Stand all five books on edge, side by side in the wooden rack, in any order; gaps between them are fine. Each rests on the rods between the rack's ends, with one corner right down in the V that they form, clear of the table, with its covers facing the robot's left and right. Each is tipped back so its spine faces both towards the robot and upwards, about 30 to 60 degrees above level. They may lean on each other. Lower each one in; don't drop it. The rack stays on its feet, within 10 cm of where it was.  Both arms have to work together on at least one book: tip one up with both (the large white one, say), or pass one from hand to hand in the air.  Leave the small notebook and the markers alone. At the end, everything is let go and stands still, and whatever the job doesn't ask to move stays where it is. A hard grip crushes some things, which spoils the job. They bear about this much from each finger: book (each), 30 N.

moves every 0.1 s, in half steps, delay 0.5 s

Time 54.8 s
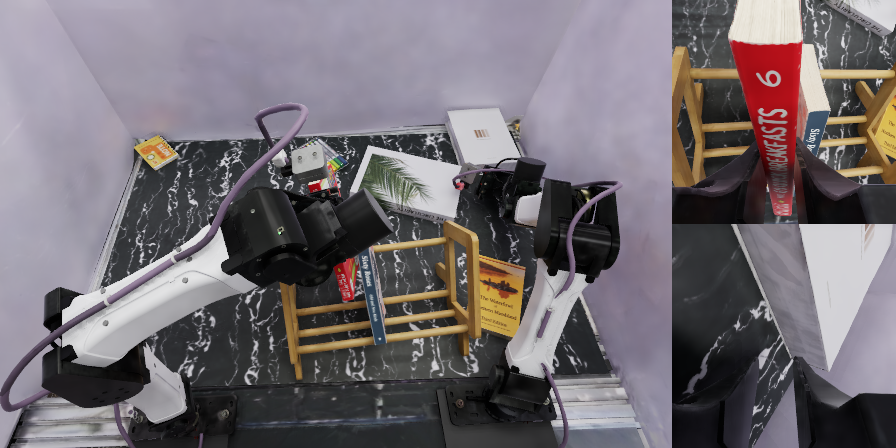C556 R607698420494549587523416549024 L499631329506565576597478511017

L487582482484498529490
L483576480485498526490
L482572479484500525490
L482568479486500521490
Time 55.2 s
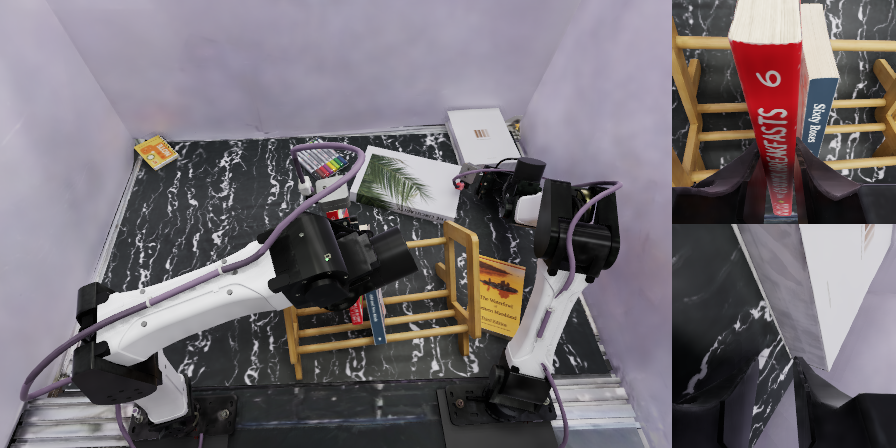C556 R607698420494549587523416549024 L503642325501569572598486513017

L483562480488500517490
L478556481488500514490
L480546483490500513490
L480540483490502513490
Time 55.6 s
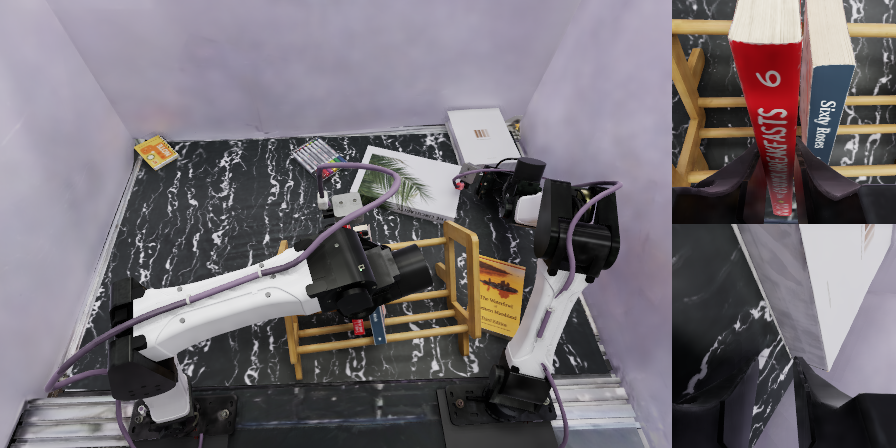C556 R607698420494549587523416549024 L505651325494571570599494514017

L478538484491500512490
L475540484491500512490
L472540483491500512490
L472536483491502512490
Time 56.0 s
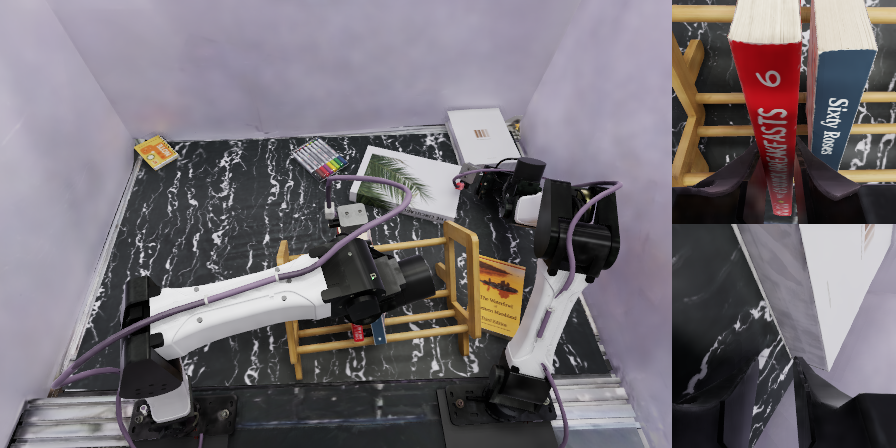C556 R607698420494549587524416549024 L505657324493572569599497514017

L472526483492502509490
L472518483492500509490
L470514487493500510490
L469512486493500510490
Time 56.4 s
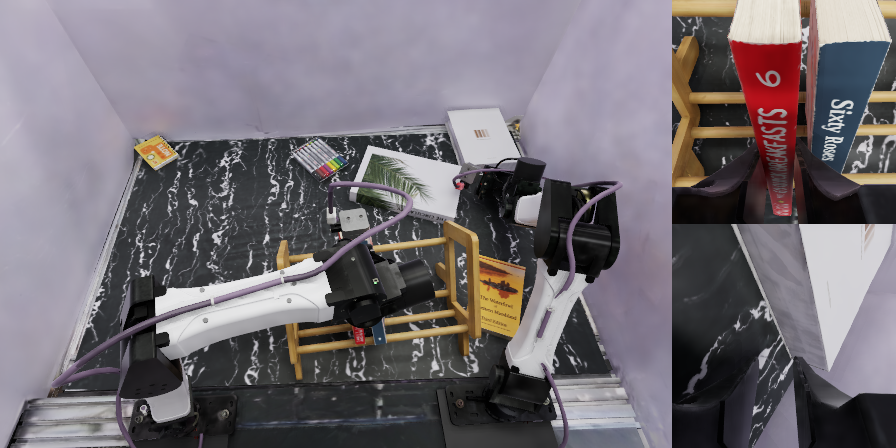C556 R607698420494549587524416549024 L506661324492573568599497514017

L470512487493500510490
L469512486493500510490
L470510487493500510490
L473510488493500510490
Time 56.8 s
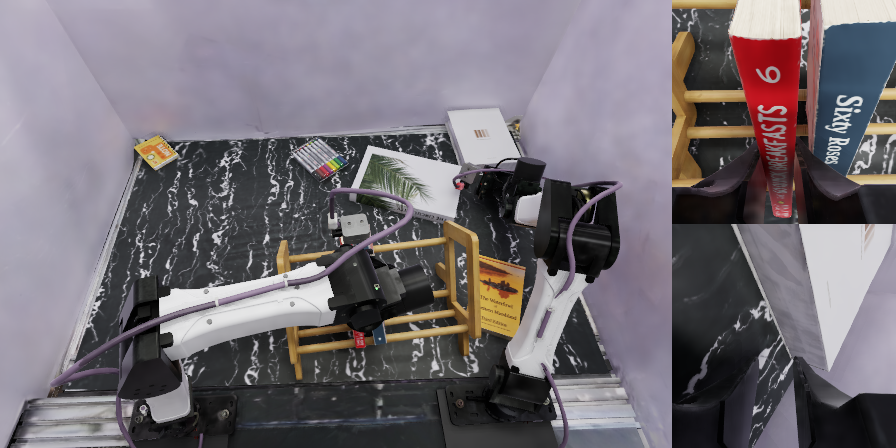C556 R607698420494549587524416549024 L506662324493573568599496514017

L476510488493500510490
L479510488491502512490
L479510488492502513490
L482510489492502513490
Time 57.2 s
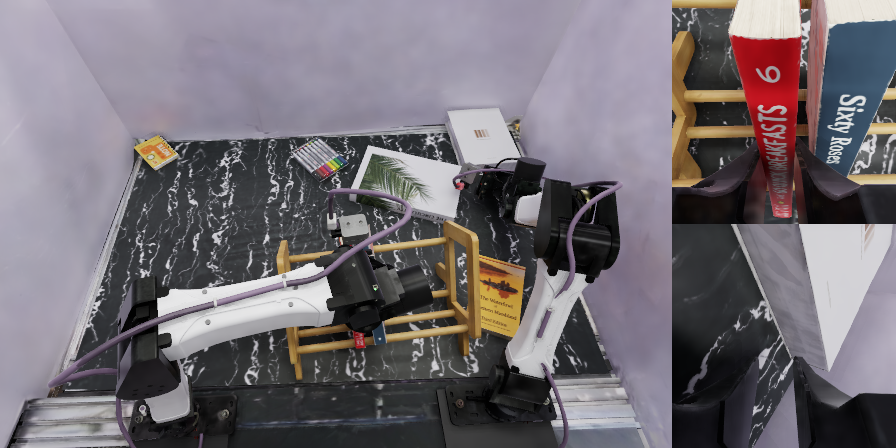C556 R607698420494549587524416549024 L506663323494573568599495514017

L482510489494504512490
L483510490493504510490
L486508491493504510490
L490508493494502509490
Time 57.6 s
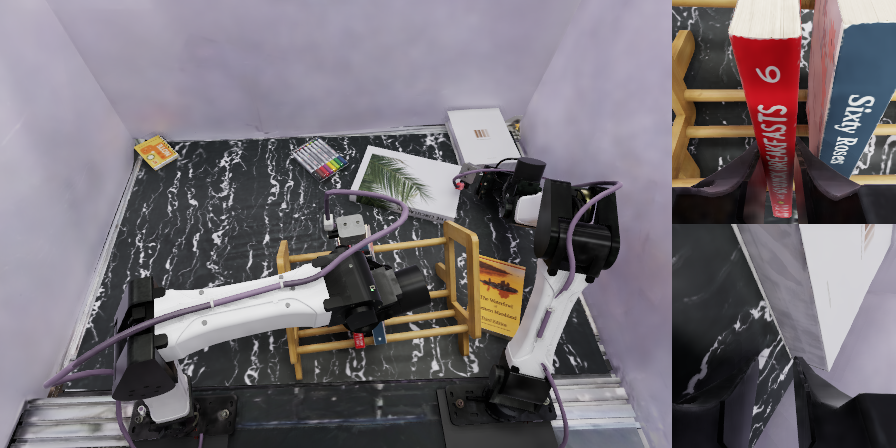C556 R607698420494549587524416549024 L505663323494573568599495515017

L494506495498502507490
L496506498
L496506498
L496506498
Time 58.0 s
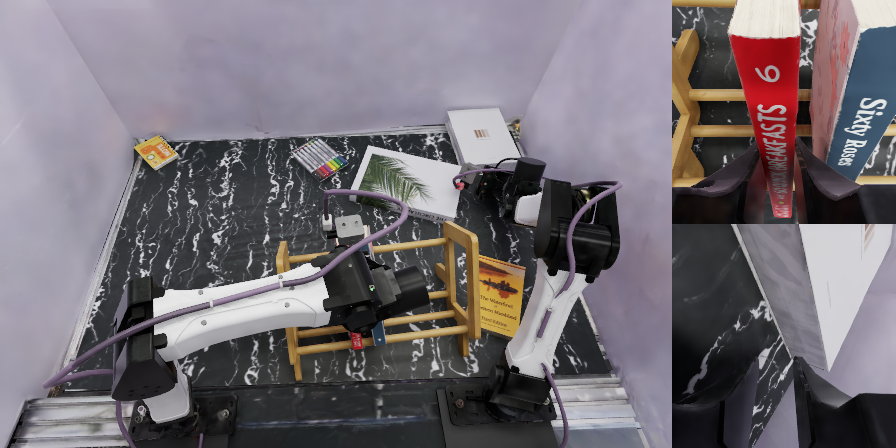C556 R607698420494549587524416549024 L504663323492574567599497515017

L496506498
L496506498
L496506498
L496506498
L496506498
L497506500
L497504500
R502504503 L497504500498502504515
R503510508503500500500 L497504500498502504515
R502516513 L498490507500500503513
R502524519 L522464526506496485500
R498530524 L524444539510496483500
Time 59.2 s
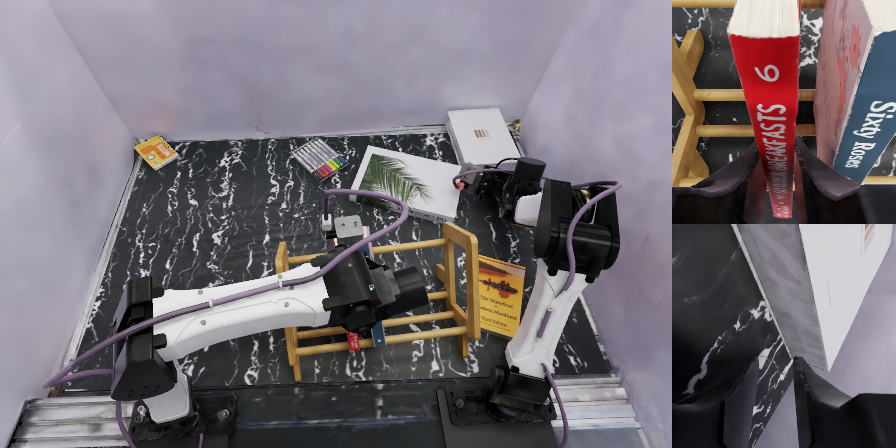C556 R607698420494549587524416549024 L503663323491574567599498515017

R498528527 L525426546514498482500
R494520529 L526404565526496478500
R491516532 L532388579535494474500
R493518520 L537404575536494471500
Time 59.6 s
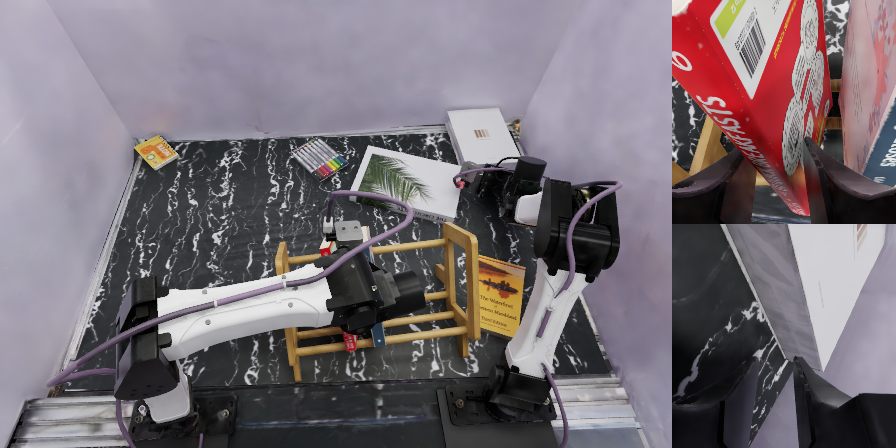C556 R608697422494547588523415547024 L499665321485576563599509512031

R492526516493500500500 L537400582543494470500
R490522523 L536396588547494472500
R487518520 L540400583546492468500
R485518514 L534394585545492466500
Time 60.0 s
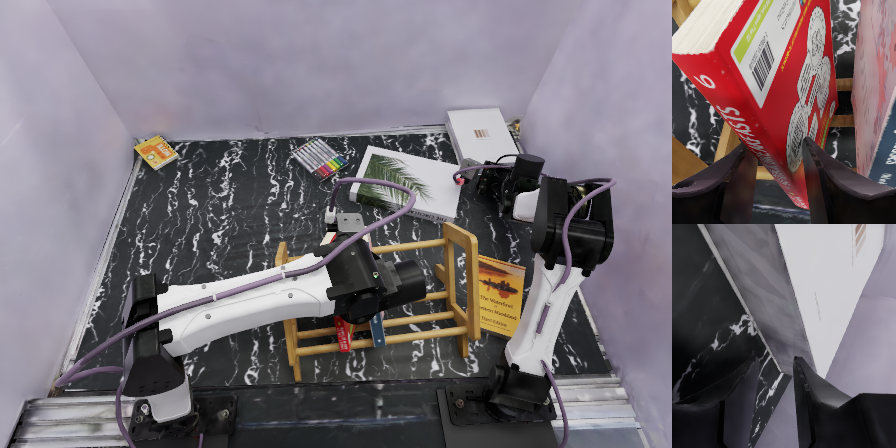C556 R609697427495545589523414545024 L497658323483576562598515509031

R486516511 L527402580542494466500
R484512512 L525400579541494464500
R485510514 L527402572540494463500
R484508512 L524402565537496460500
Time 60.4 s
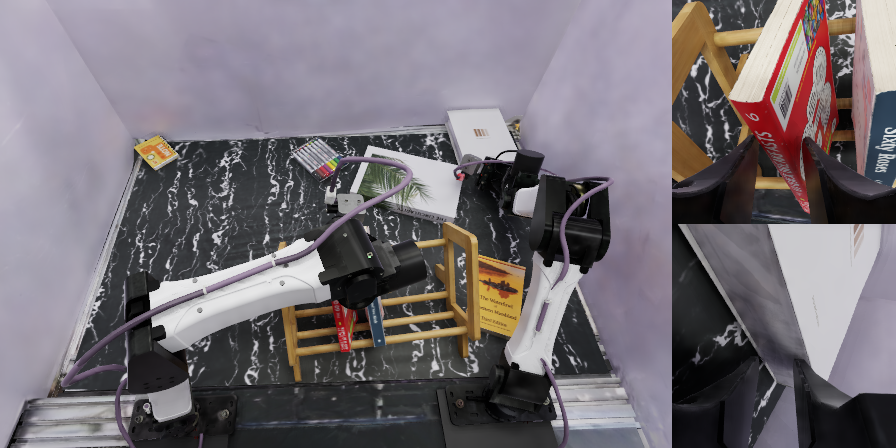C556 R610699429495547588524415547024 L497650329483571568598516508031

R484506512 L523404560536498455500
R484504512 L520406557534498452500
R484504512 L520408553533496450500
R484502512 L522416549530496450500
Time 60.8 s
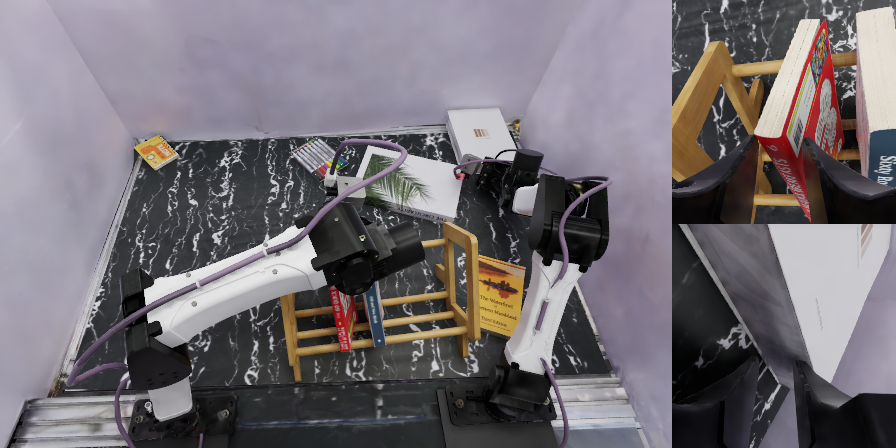C556 R610700429495548587525416548024 L494647333481568571598521506031

R486502511 L525426546527496452500
R486502511 L526432545525498454500
R484502512 L530430543527496452500
R486502511 L534432539527494452500
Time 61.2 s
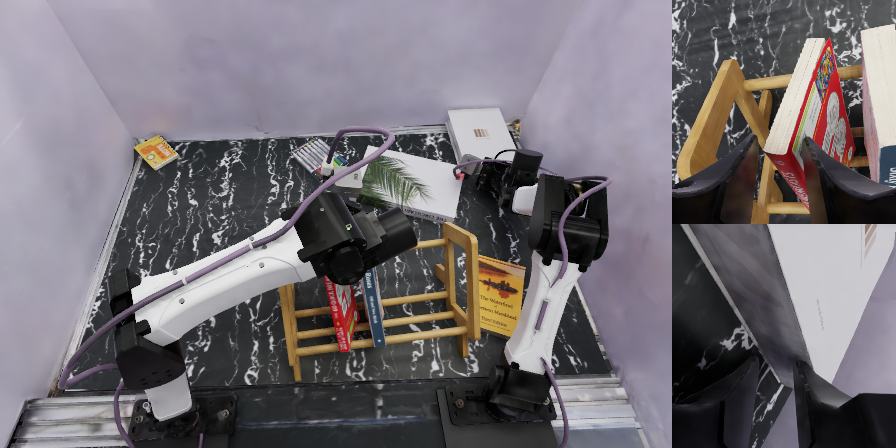C556 R610700429496549587525416549024 L492642336484567573598520503031

R484500512 L539432538528492451500
R484500512 L542436539527492452500
R486500511 L542436539527490452500
R486502511 L539436538527490452500
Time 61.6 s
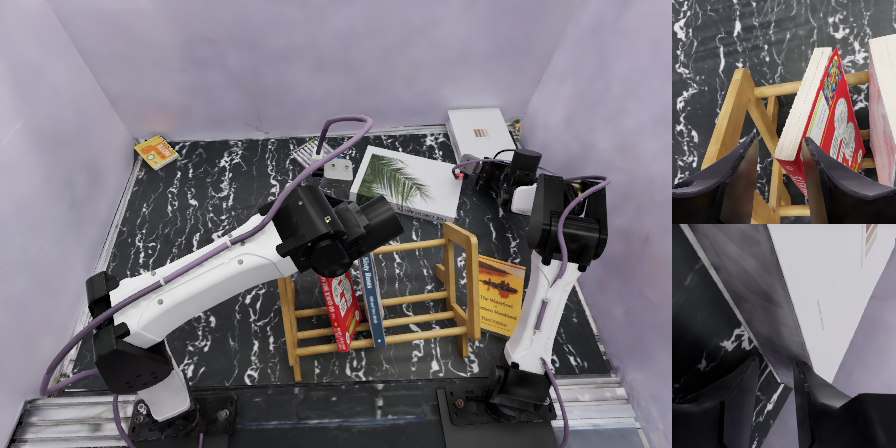C556 R610701429496549587525416549024 L489641337486567573598520500031

R484502512 L539438536528490454500
R484502512 L540444533524492459500
R486500511 L542458529522494466500
R484500512 L539474528516494475500
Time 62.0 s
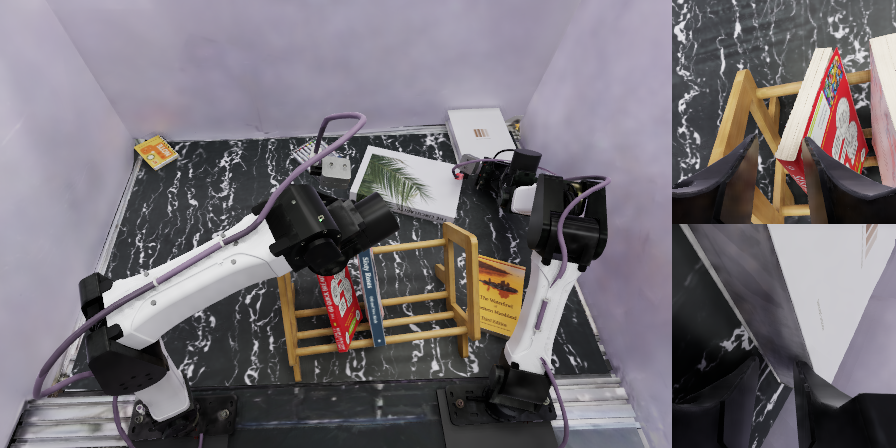C556 R610701429496549587525416549024 L489640337487567573598519499031

R484502512 L535482524513496480500
R484502512 L529486518509498486500
R486500511 L522490513507500490500
R486500511 L517496510504500495500
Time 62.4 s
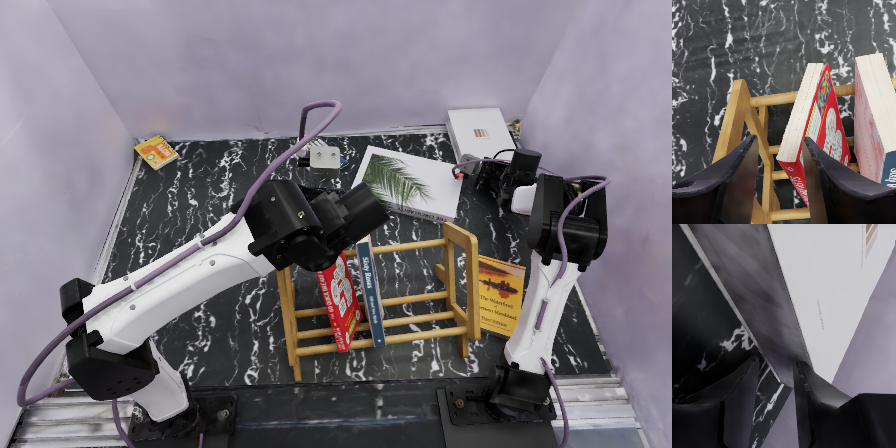C556 R610701429496549587525416549024 L489635339493564577600508503031

R484500512 L509502506
R484502512 L504506502
R484500512 L500510500
R486500511 L499508498
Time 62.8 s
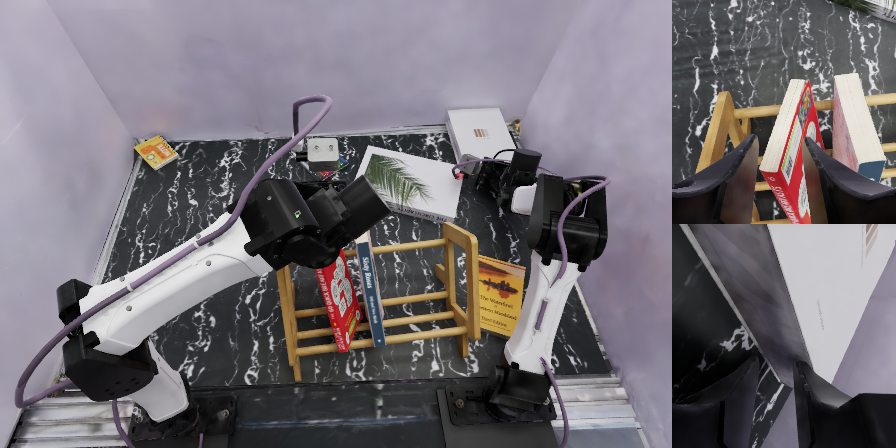C556 R610701429496549587525416549024 L493632341496560580600500505031

R484500512 L499506498
R484500512 L498506497
R486502511 L498506497
R484502512 L498504497
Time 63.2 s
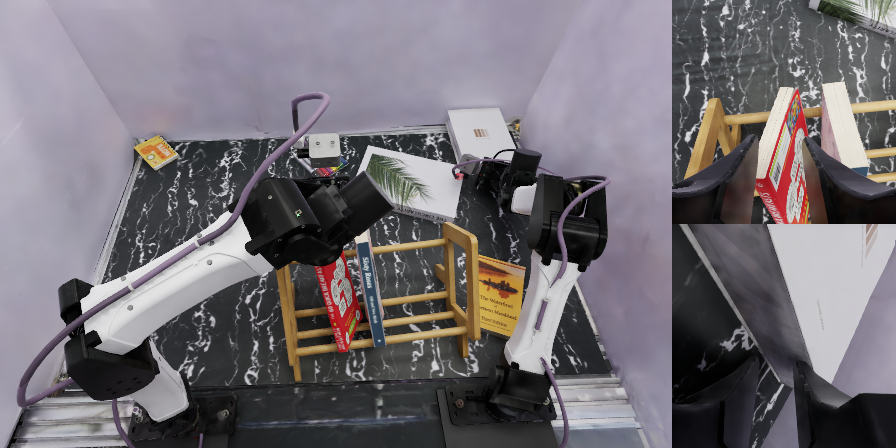C556 R610701429496549587525416549024 L494632342497559581600498505031

R484502512 L496504498
R484502512 L498504497
R486500511 L498504497
R486502511 L498504497
R486500511 L498504497
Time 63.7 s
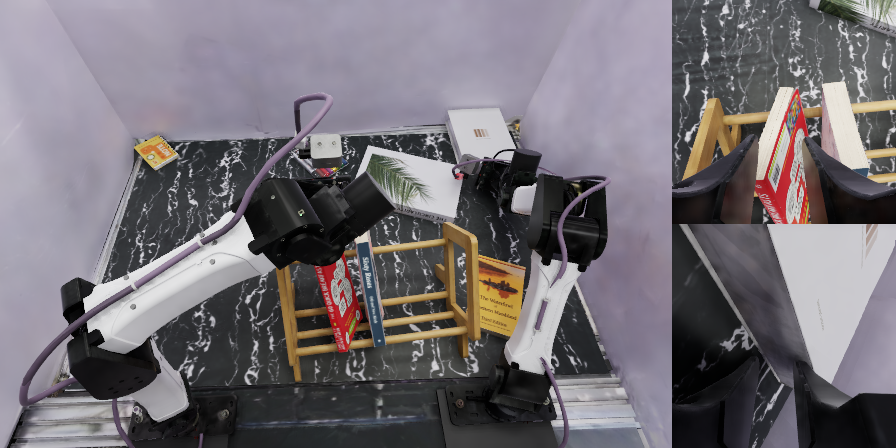C556 R610701429496549587525416549024 L494632342497559580600498505031

R484500512 L498504497
R484500512 L498504497
R484500512 L498502497
R484500512
R484500512
R486500511
R486500511
R484502512
R483500508507496500509
R482498503510496500509
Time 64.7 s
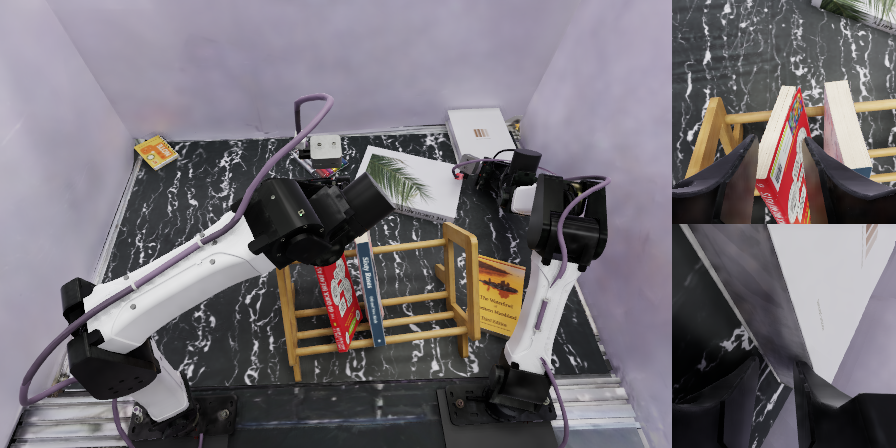C556 R610701429496549587525416549024 L494633342497560580600499505031

R483492500514494499520
R480488497519494498519
R479484498522490493530
R478484501523488490521
R479480506523486488531
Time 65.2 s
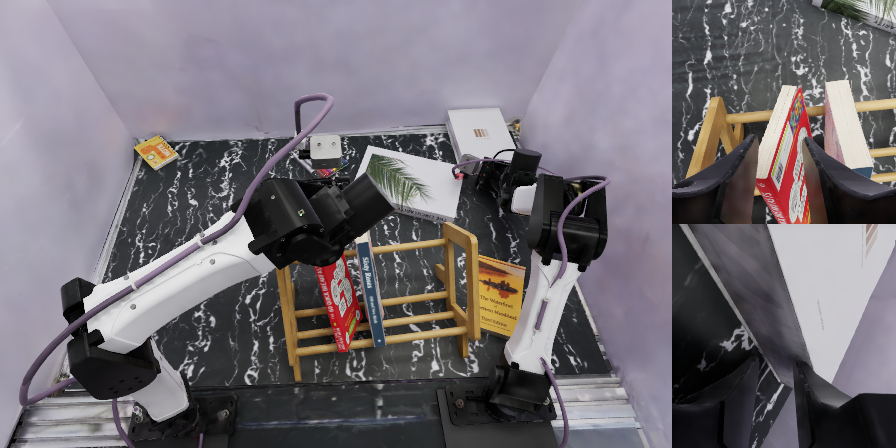C556 R610700429496549587525416548025 L494633342497560580600499505031

R479484508522484486522
R478482511517484482531
R478484514511482482521
R477490512506484485514
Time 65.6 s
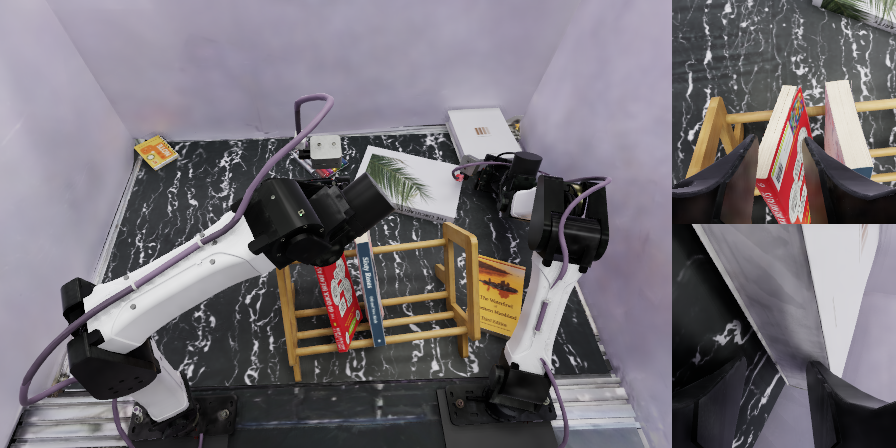C556 R610697428498542591523412541051 L494633342497560580600499505031

R476502511502484489500
R474476525513484490500
R474450539526484491500
R474434549536486491491
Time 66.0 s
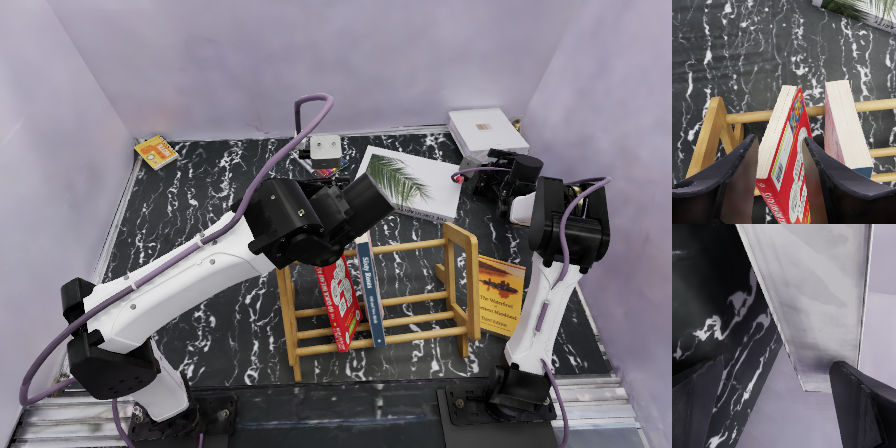C556 R610693428499534594518407533084 L494633342497560580600499505031

R477430552541486492491
R485440536540492493482
R489450528535494494482
R492468519528496497482
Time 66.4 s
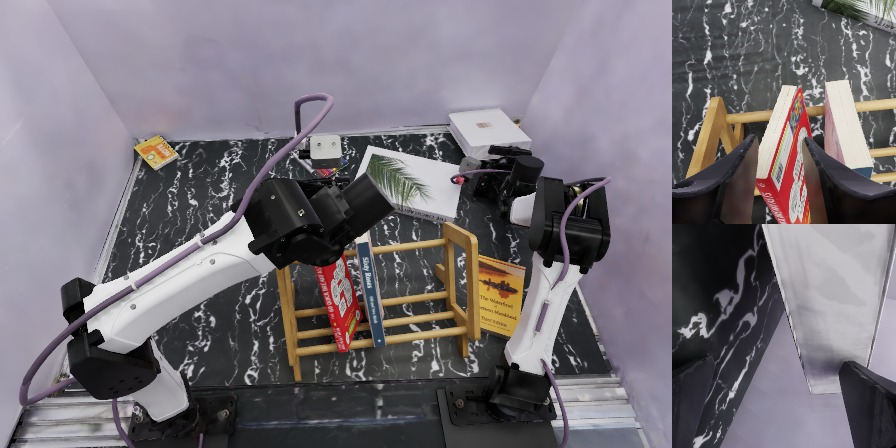C556 R610691430499530595513406530087 L494633342497560580600499505031

R491484512519496498487
R494482499511496492500
R497474490505496484504
R496468485501496484522
